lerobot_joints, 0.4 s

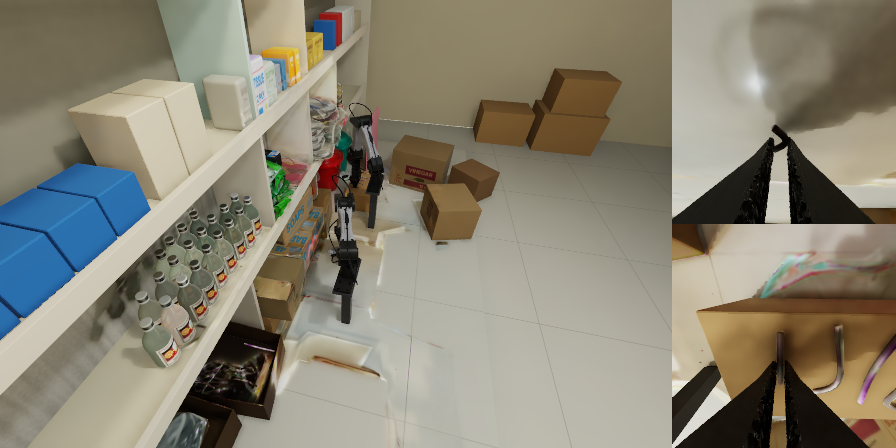R joints -54 134 48 -5 -1 -53, 162 -590 155, -1 2 -100, -1 -100 -2, 11. L joints -74 171 91 -15 11 -75, 67 10 25, -22 2 -98, 3 -100 -3, 17. Camera -180 1265 1370, 19 -75 -64, -97 -25 0
{"right_j1.pos": -53.5, "right_j2.pos": 134.3, "right_j3.pos": 47.7, "right_j4.pos": -4.6, "right_j5.pos": -0.9, "right_j6.pos": -53.0, "right_grip.pos": 12, "left_j1.pos": -73.7, "left_j2.pos": 170.7, "left_j3.pos": 91.0, "left_j4.pos": -14.8, "left_j5.pos": 11.1, "left_j6.pos": -75.2, "left_grip.pos": 18}

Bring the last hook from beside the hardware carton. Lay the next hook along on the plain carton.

{"right_j1.pos": -53.0, "right_j2.pos": 134.1, "right_j3.pos": 47.9, "right_j4.pos": -3.8, "right_j5.pos": -0.8, "right_j6.pos": -52.9, "right_grip.pos": 0, "left_j1.pos": -73.7, "left_j2.pos": 170.7, "left_j3.pos": 92.2, "left_j4.pos": -14.8, "left_j5.pos": 10.4, "left_j6.pos": -73.9, "left_grip.pos": 0}
